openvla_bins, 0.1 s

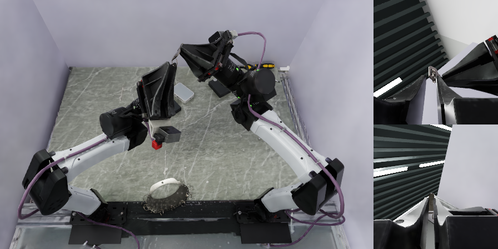R -3 -167 532, -75 -55 -37, -58 27 77, 7. L -36 -117 524, 62 -31 -72, 75 -6 66, 15. Camera 957, 3 -51 -86

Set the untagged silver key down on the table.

128 128 128 128 128 128 0 128 128 128 129 128 128 29
